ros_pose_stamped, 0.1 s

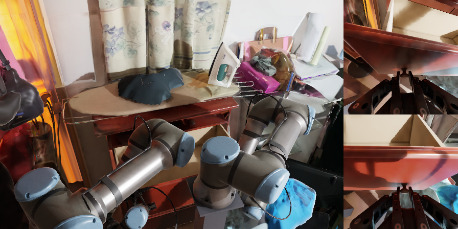R 222 -522 -307, 64 4 -77, 7 -100 0, 29. L 182 -22 -283, 63 -13 -76, 7 -97 23, 29. Camera -558 28 817, 77 -20 -61, -25 -97 0
right_pose: {position: {x: 0.2215, y: -0.5219, z: -0.3073}, orientation: {x: -0.939, y: -0.035, z: -0.341, w: 0.010}}
right_gripper: {position: 0.0291}
left_pose: {position: {x: 0.1818, y: -0.0218, z: -0.2830}, orientation: {x: 0.936, y: 0.072, z: 0.330, w: 0.096}}
left_gripper: {position: 0.0289}

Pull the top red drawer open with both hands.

right_pose: {position: {x: 0.2219, y: -0.5198, z: -0.3072}, orientation: {x: -0.939, y: -0.035, z: -0.341, w: 0.010}}
right_gripper: {position: 0.0689}
left_pose: {position: {x: 0.1819, y: -0.0190, z: -0.2810}, orientation: {x: 0.936, y: 0.073, z: 0.332, w: 0.094}}
left_gripper: {position: 0.0000}
